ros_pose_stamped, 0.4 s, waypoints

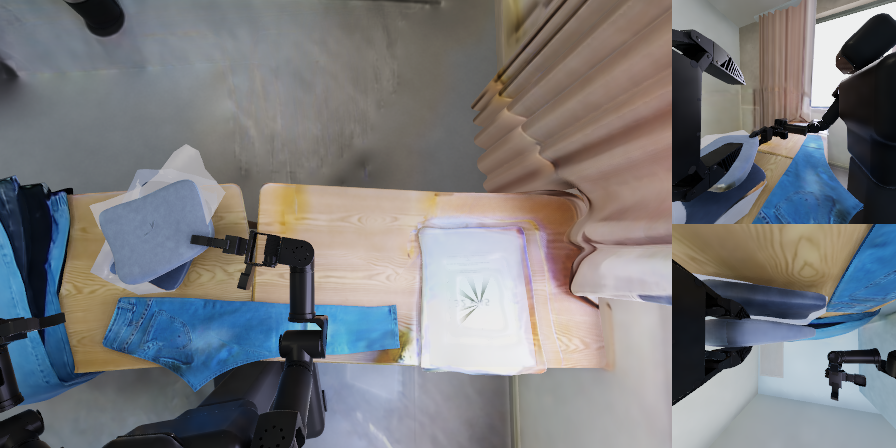R 529 -9 131, 31 95 -4, 1 4 100, 36. L 372 276 318, 10 -99 -10, -1 10 -99, 94. Camera 385 -412 1196, 12 -2 -99, -17 -99 0
right_pose: {position: {x: 0.5291, y: -0.0095, z: 0.1314}, orientation: {x: 0.113, y: 0.712, z: 0.685, w: 0.108}}
right_gripper: {position: 0.0357}
left_pose: {position: {x: 0.3717, y: 0.2758, z: 0.3178}, orientation: {x: -0.037, y: 0.741, z: -0.670, w: 0.034}}
left_gripper: {position: 0.0943}

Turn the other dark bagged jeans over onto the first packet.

right_pose: {position: {x: 0.5327, y: 0.0039, z: 0.0981}, orientation: {x: 0.116, y: 0.716, z: 0.680, w: 0.107}}
right_gripper: {position: 0.0000}
left_pose: {position: {x: 0.3718, y: 0.2759, z: 0.3180}, orientation: {x: -0.037, y: 0.741, z: -0.670, w: 0.034}}
left_gripper: {position: 0.0944}
